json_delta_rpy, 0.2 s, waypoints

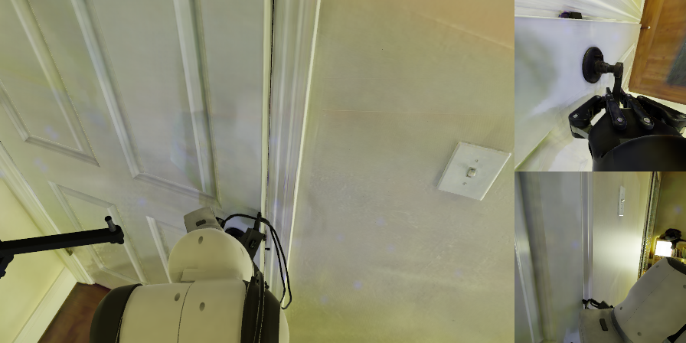R 546 449 -28, 38 42 -82, -87 -15 -48, 19. Camera 146 2 991, 50 37 -78, 60 -80 0

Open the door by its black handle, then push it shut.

{"arm": {"position": {"x": 23.4, "y": 10.7, "z": 7.8}, "rotation": {"roll": 3.8, "pitch": 0.9, "yaw": -0.9}, "grip": 0.00}}
